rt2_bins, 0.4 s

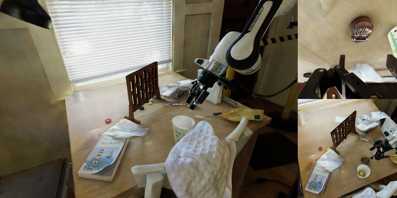R 515 151 108, 30 46 -84, -71 70 13, 70. Camera 169 731 501, 64 -60 -47, -71 -70 -6

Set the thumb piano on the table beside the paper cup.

0 128 128 128 128 127 129 51
